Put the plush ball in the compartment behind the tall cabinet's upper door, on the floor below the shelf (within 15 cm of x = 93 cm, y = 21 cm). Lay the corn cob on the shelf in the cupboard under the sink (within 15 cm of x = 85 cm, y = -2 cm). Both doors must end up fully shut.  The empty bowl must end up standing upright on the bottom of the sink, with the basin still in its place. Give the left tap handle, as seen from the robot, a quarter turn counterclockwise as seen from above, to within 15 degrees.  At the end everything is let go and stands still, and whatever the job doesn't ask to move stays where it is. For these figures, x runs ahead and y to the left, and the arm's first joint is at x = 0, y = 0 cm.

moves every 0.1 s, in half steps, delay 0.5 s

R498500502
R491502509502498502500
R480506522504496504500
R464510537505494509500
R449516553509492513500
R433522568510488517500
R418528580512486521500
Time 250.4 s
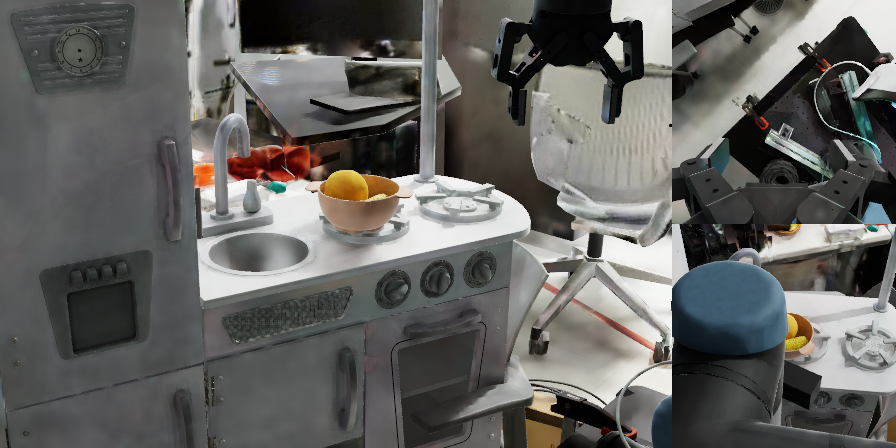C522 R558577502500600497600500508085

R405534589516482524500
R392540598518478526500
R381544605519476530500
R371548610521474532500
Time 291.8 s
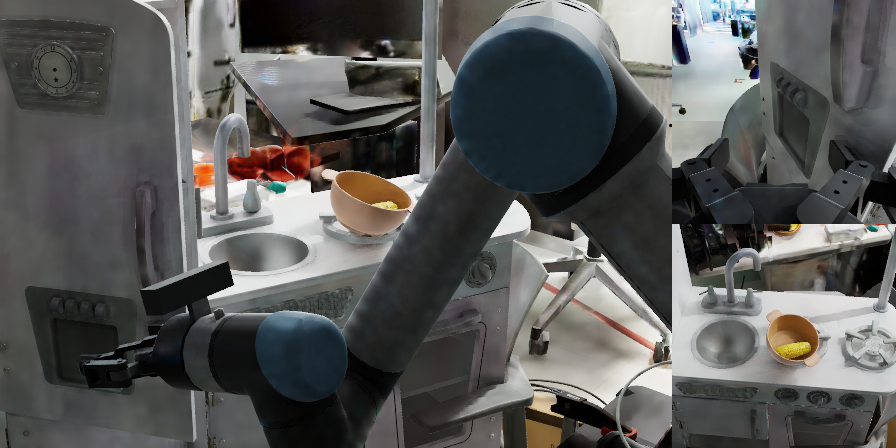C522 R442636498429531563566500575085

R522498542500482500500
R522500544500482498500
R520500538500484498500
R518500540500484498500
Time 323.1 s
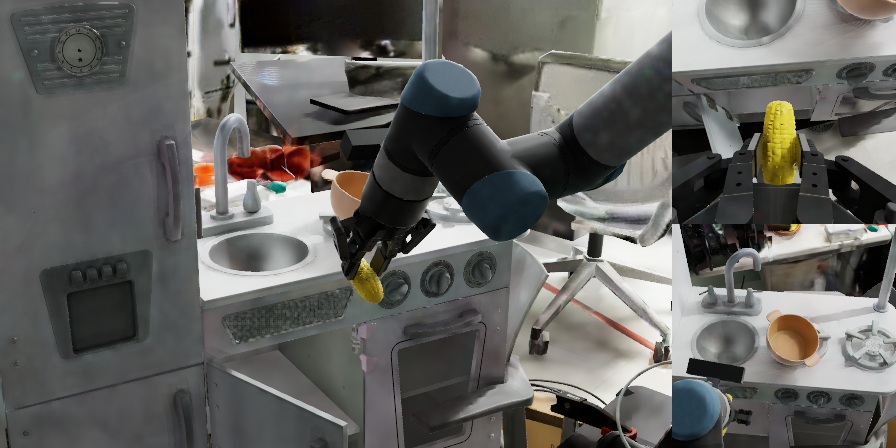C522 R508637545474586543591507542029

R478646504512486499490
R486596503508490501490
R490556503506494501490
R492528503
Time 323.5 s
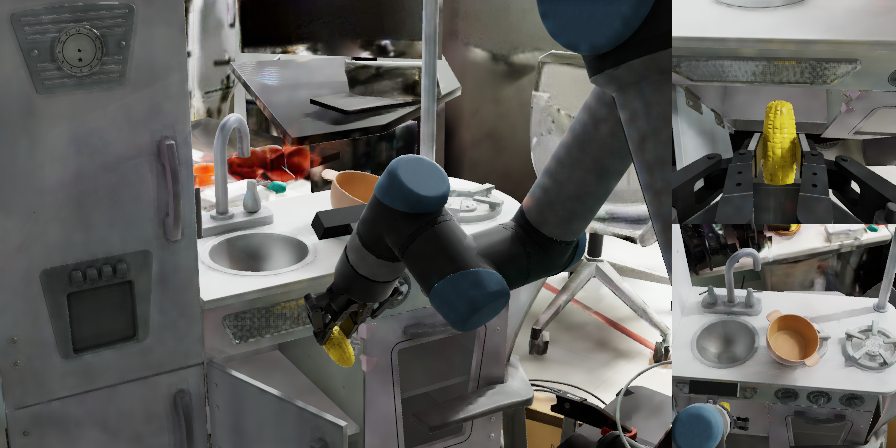C522 R498667552470583546586503552029

R493512505
R493504505
R493502505
R493500505
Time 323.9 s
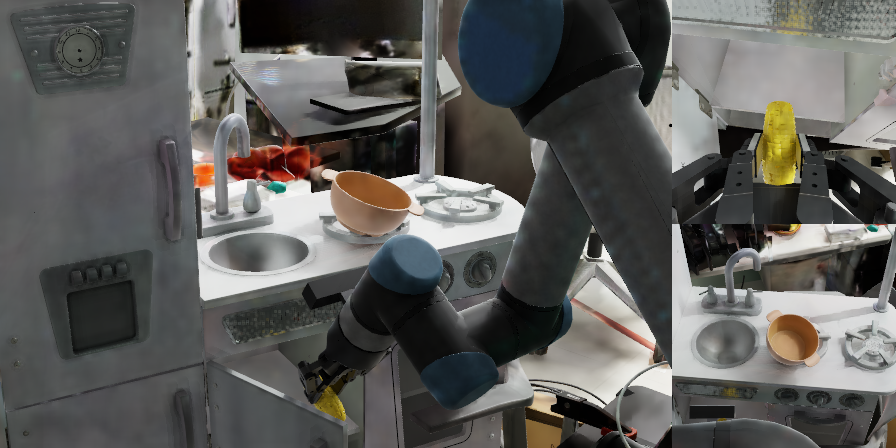C522 R496683552467581548582500557029

R495500506
R498498504
hold
hold
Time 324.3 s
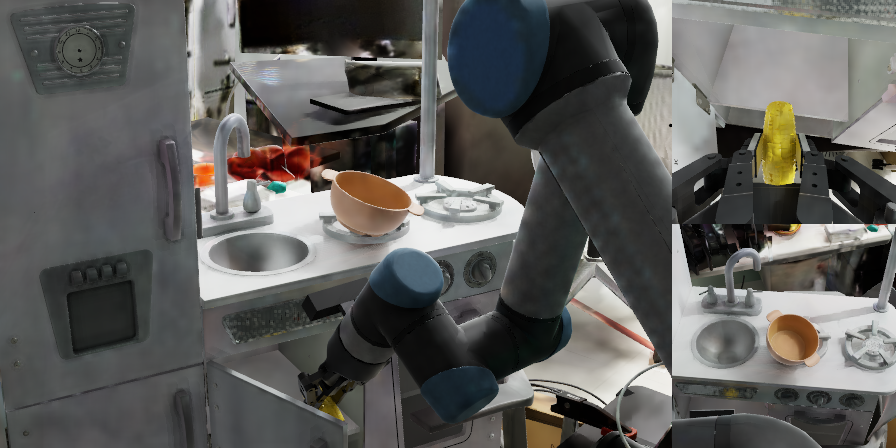C522 R496685552467581548582500557029

hold
hold
R497504510502502502490
R492508519506504503490
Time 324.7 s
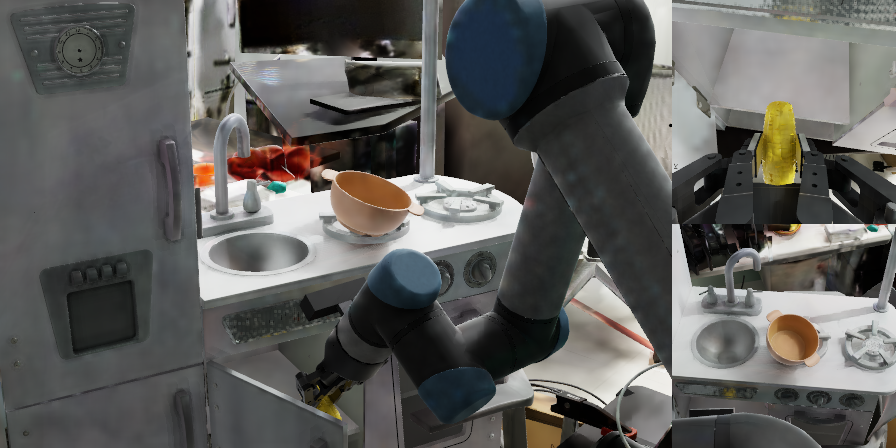C522 R495685552466581549582500557029

R485510529508504505490
R482514536509506507490
R480514540511506507490
R480516542511506507490
R480516542511506507490
R480516542511506507490
R478516542511506507490
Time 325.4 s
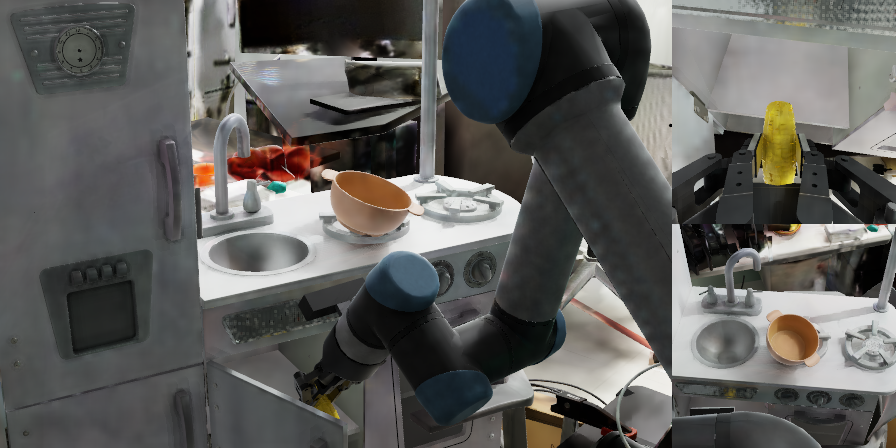C522 R494686555466579551583499556029

R478516542511506507490
R478516542511506509490
R480516542511506509490
R480522540515504510490
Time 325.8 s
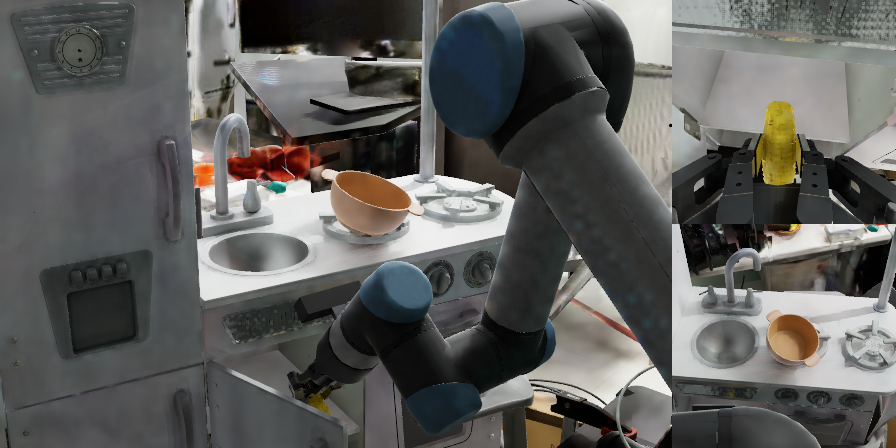C522 R492687559465576554584499555029

R482526538517504512490
R482530536519504512490
R487528531519504512490
R487530531519504512490
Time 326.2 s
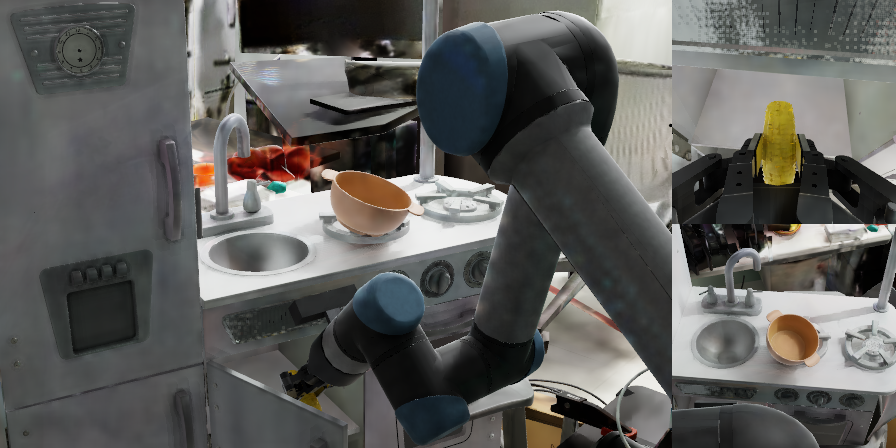C522 R489689564464573559585499553029

R487530529521502512490
R485532531521502512490
R487528527519502510490
R483526528521500512490
